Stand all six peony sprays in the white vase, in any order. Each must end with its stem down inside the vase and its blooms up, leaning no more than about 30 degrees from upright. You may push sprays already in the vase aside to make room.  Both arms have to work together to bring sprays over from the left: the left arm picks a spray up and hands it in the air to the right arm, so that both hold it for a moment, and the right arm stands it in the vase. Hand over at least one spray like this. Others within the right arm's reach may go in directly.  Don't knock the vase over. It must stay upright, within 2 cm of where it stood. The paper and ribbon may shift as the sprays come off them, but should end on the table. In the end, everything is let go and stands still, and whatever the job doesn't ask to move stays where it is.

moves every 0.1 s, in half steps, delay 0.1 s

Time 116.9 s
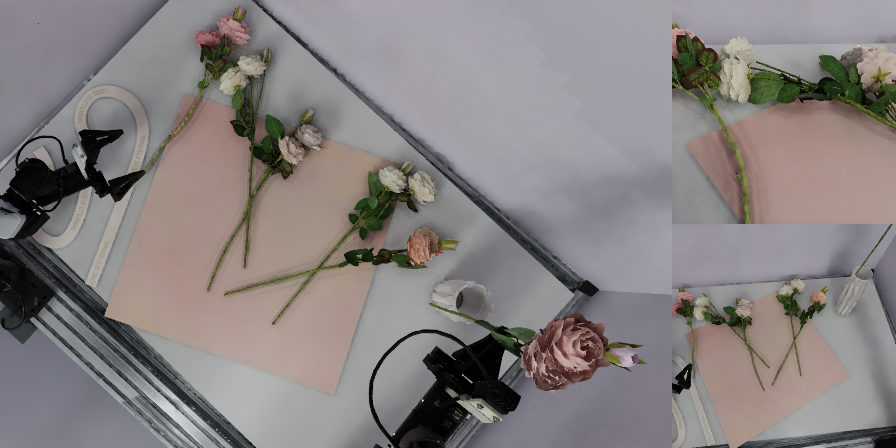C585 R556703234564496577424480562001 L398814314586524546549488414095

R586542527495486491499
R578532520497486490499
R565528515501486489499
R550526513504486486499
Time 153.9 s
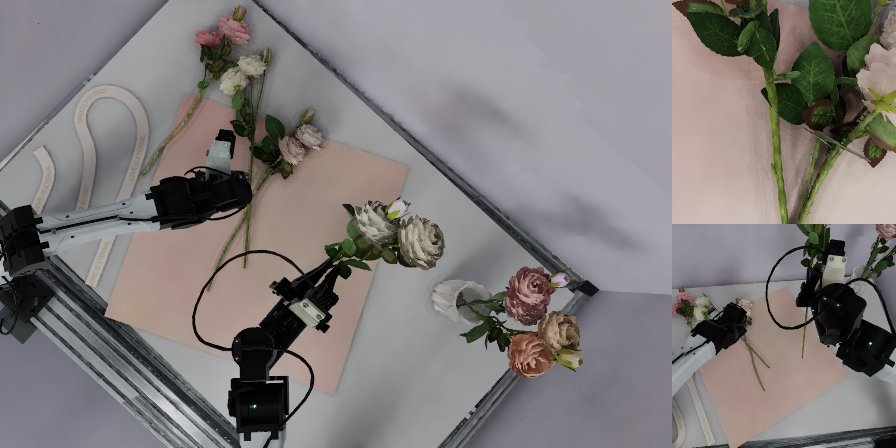C585 R502740257565513575428479567012 L451820301525587543597481483031

R550394460530506480490 L501522483483484523500
R540408461527504482490 L491522484486488520500
R539398459530502483490 L481532487487490522500
R536396459530502480490 L471538491488492520500
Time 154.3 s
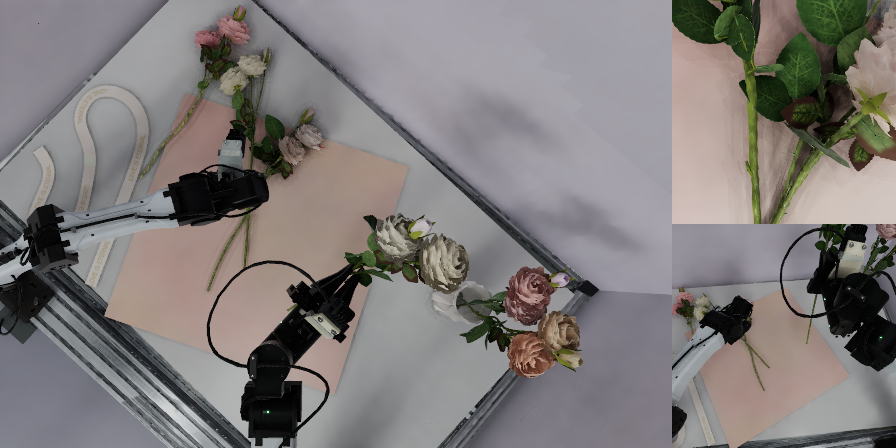C585 R509731254570502572430477568012 L455821301519590539598484489031

R542390457532502478490 L482538497490492516500
R533408464526500481490 L483534499492492515500
R531402463526500481490 L486538502495494512500
R529394463529498478490 L484542506496496511500
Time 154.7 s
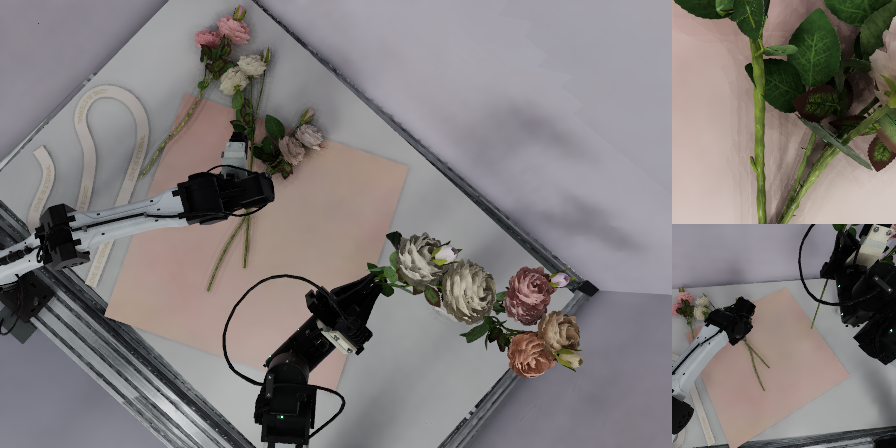C585 R517721251573489568432474569011 L455826300515592536599487492031

R535382457533498477490 L483546511496498511500
R526388460530498480490 L483542511498498510500
R522386461532498478490 L483552514498498510500
R514392464527496479490 L481552518498496510500
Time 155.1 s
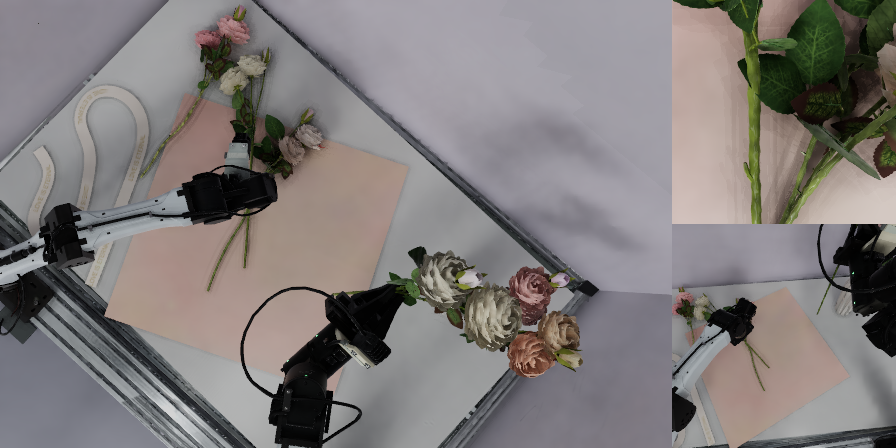C585 R524714248574480564433471568011 L456828300515592535599487492031

R514402470524496479490 L483548520498496510500
R515414471523498481490 L484546521498498510500
R512428480519498482490 L483542517499498511500
R504446489513496484490 L485534516499498508500
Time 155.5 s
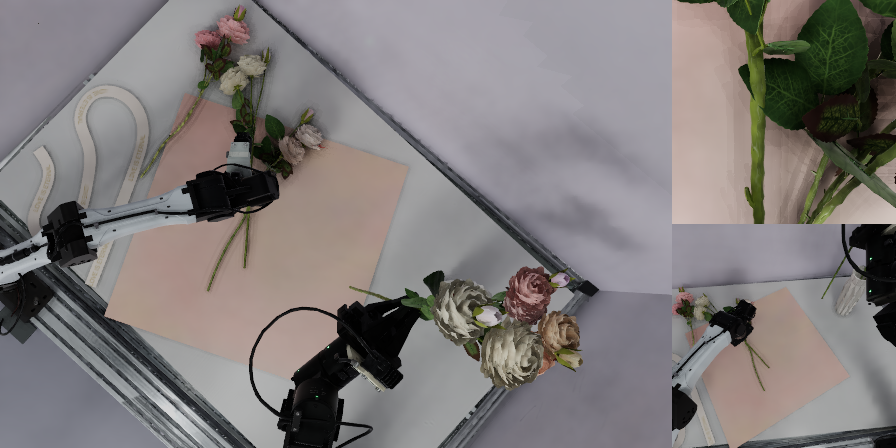C585 R528703243574469560433467566011 L456833301514593535599488493031

R502456496508494485490 L486526514501500507500
R502464499507494486490 L488522513501500507500
R502468499505496485490 L485524513499500508500
R502466499505496485490 L480528514499498508500
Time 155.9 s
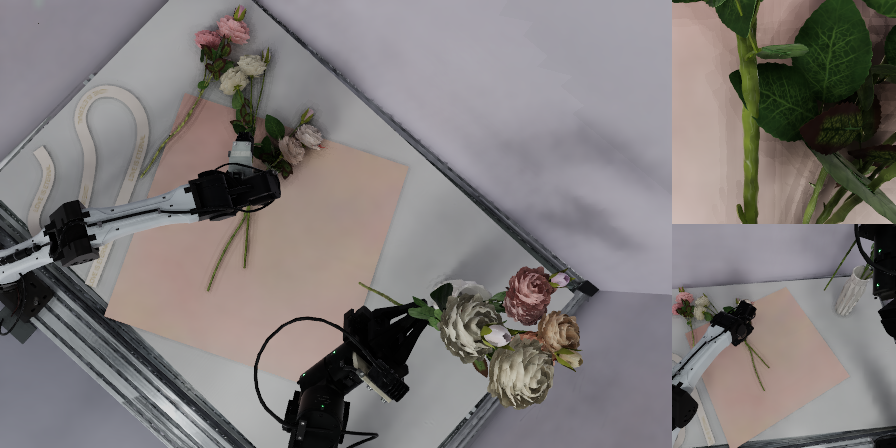C585 R529698242573464558432466565011 L457834302514593535599487493031

R502466499505496485490 L480530514501498510500
R499468498505496488490 L480528514499498508500
R496472498504496489490 L479528513499498511500
R493478501501494489490 L479528513499498511500
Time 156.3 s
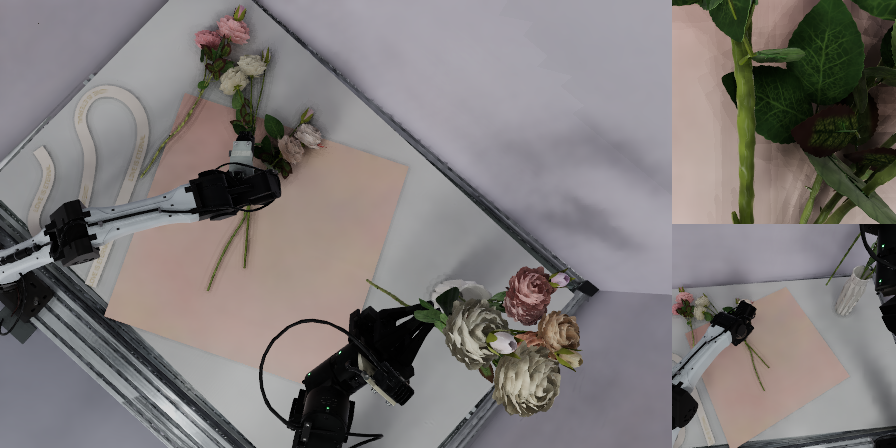C585 R531696241573462556432465565011 L457835302515592535599487493031

R491480502501494489490 L478528511499498511500
R493482504501494489490 L478522511499498511500
R493482504501494489490 L479516513499498508500
R494484502501496492490 L481514511499500508500
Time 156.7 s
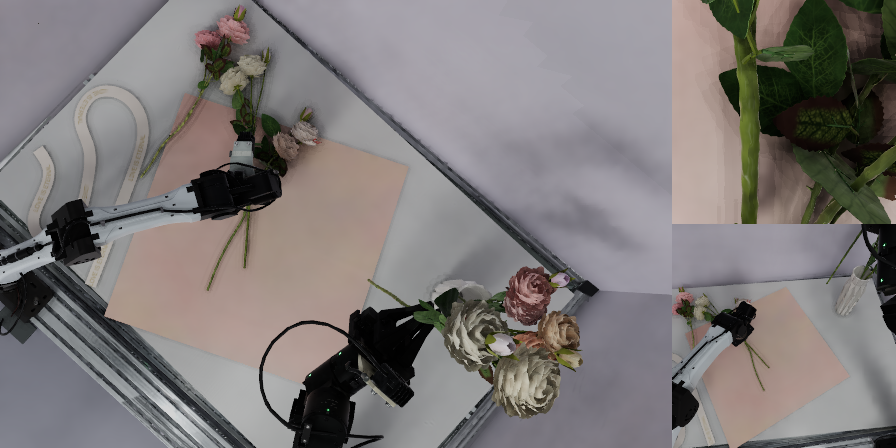C585 R531695241572460557431466564011 L457837303514593535599488493031

R496490501500498494490 L482512507499500508500
R496494501 L486512502499500508500
L489510496499500508500
L492506496
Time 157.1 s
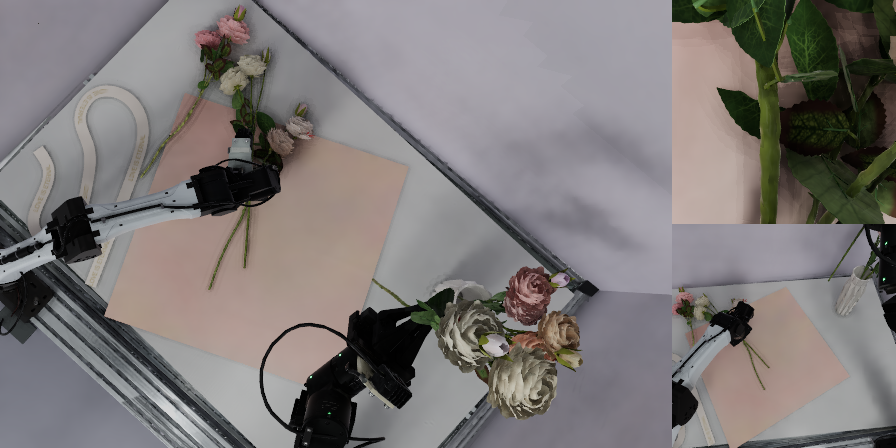C585 R530693242570458558429468563011 L455838304512593535599490494031

L496498495
L497498497
hold
hold
R502506506497498497490 L499492496500500500492
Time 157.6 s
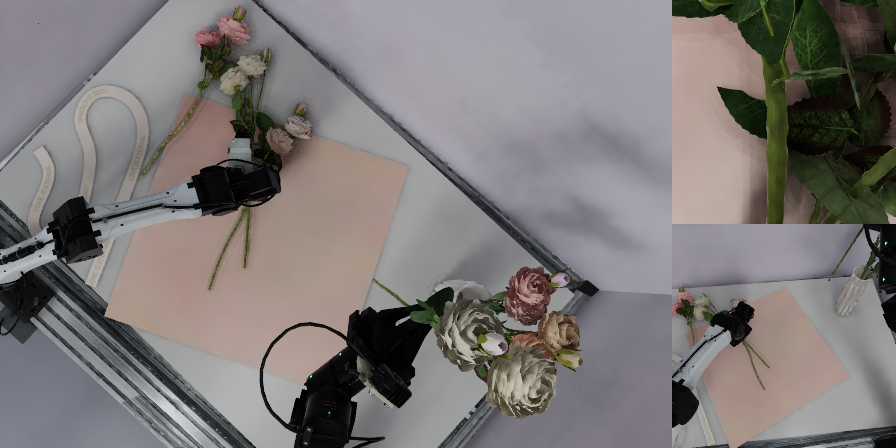C585 R530693242570458558429468563011 L455838304511593534599491494031

R505512512494496492490 L499486493502500499492
R512524527484492482490 L497468487502500499494
R519538541475490474490 L496452480
R524554556466486466490 L492442472
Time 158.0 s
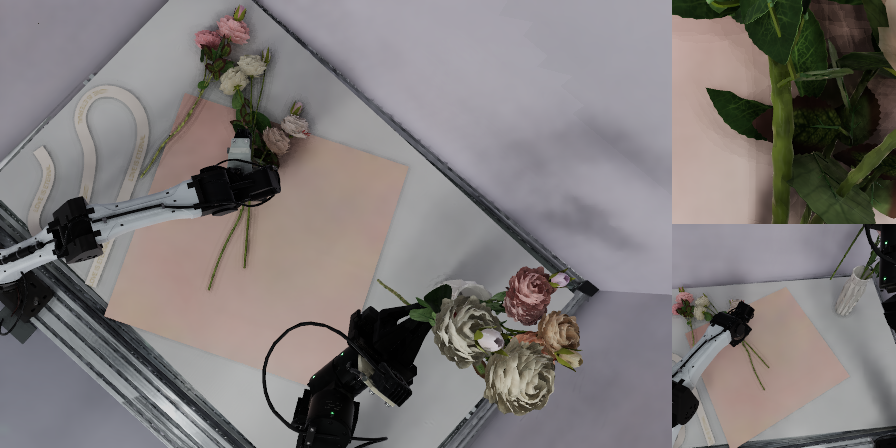C585 R531693242567456559427472562011 L454838304510593535599492494024

R521568568459484461490 L492432462
R518576574457482458490 L498432452499500496500
R515576574457480458490 L504432446501500492500
R514574572457480458490 L509434445502500490500
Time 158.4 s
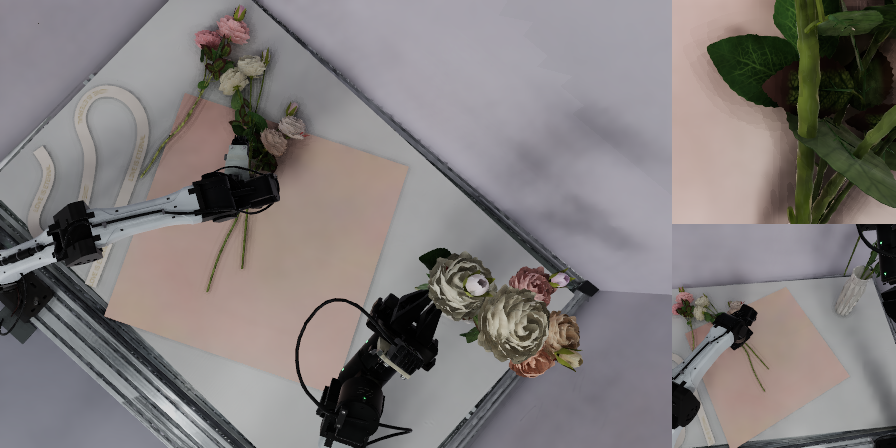C585 R536701251554456572420499560011 L451838298503594533600499492023

R513568568458480457490 L511436448502498487500
R513564552465482462490 L510440450504498489500
R513560536471484466490 L507446449504496489500
R515568511481488477490 L505450451504496489500
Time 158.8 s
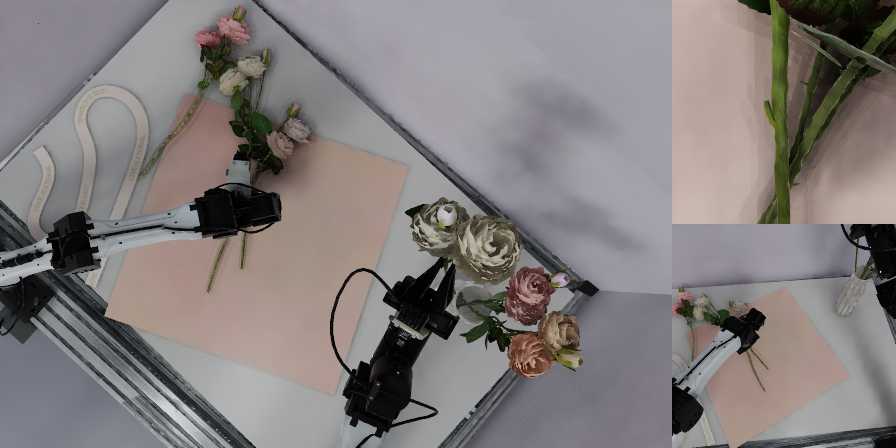C585 R540710260541461582417522552011 L452836291504594533600499491023

R517578496487492485490 L505450451504496489500
R520596486492496494490 L508450454504496489500
R522596479 L509450458504496489500
R512554474 L509450471502496487500
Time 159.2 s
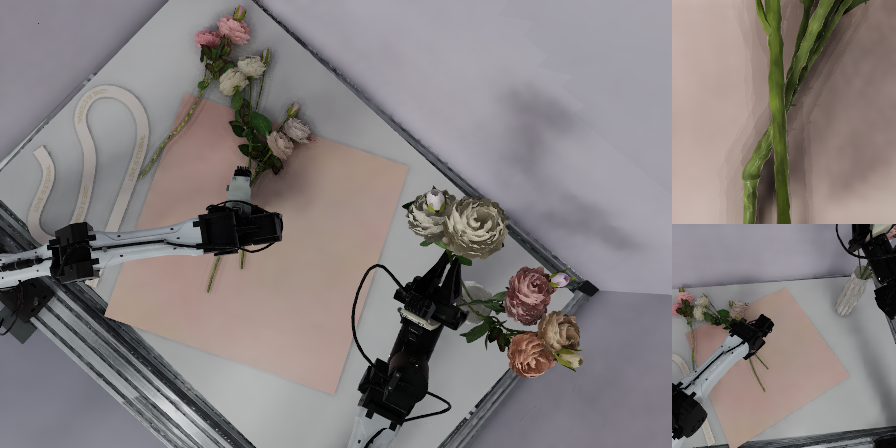C585 R544728261535468588416532545011 L451836283502594533599502490023

R514538467512500498490 L511456482504494486500
R516538463516502500490 L513462494504494486500
R520546465515502503490 L513466497504494486500
R529560463515504508490 L513476502504496486500
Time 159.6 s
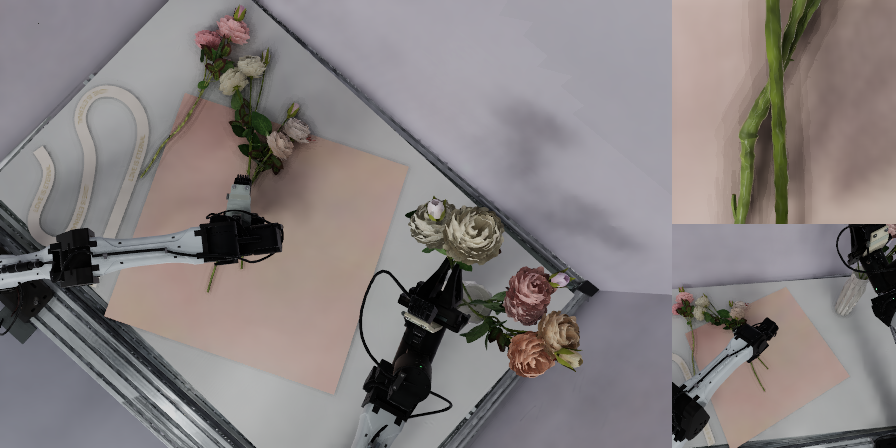C585 R545735259534466588417533545011 L451836280501594534599502490023

R534564463519504513490 L514486507502496487500
R535570465519504516490 L513490510502496487500
R541582462518506521490 L522490510503498485500
R542582457521508524490 L523498509503498485500
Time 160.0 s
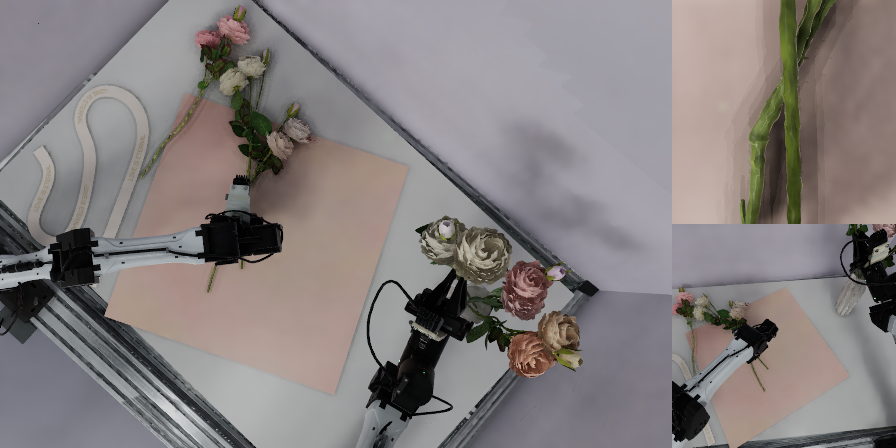C585 R549744255536463585417528548011 L450838280500594534599504490023

R541570452521510524490 L520500512503498485500
R537560450524510525490 L520498512503498485500
R531548453522510523490 L519494513501498486500
R525540455521510522490 L519494513502498487500
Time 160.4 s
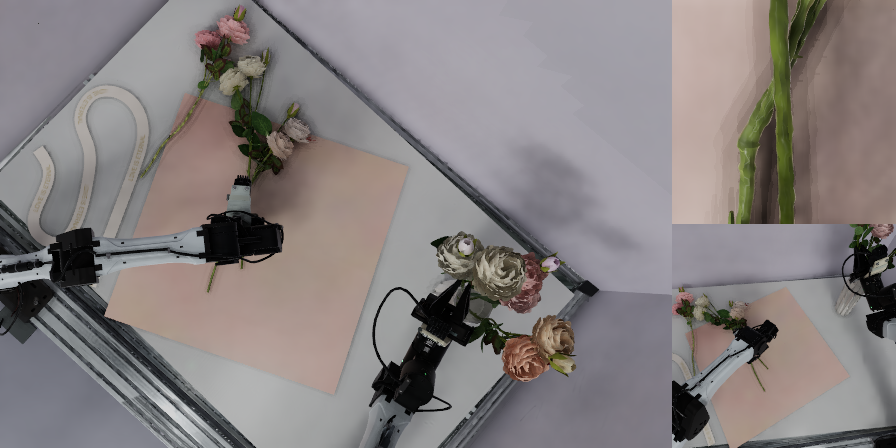C585 R554755251542461582416518551011 L451840280501594534599502490023

R522538461517508520490 L519494513502498487500
R520534465513508518490 L520494514502498487500
R518532469511506517490 L520496514502498487500
R518534472509506516490 L520496514502498487500
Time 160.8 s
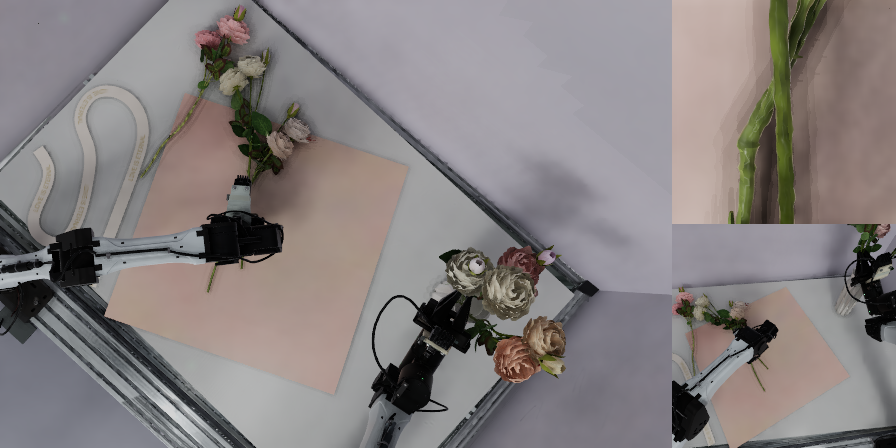C585 R556758247545458579416511554011 L451840280501594534599502490023

R516536473509506516490 L520496514502498487500
R515538474506506516490 L520496514502498487500
R515538474506506516490 L520496514502498487500
R515534477504506515490 L519496513502498487500
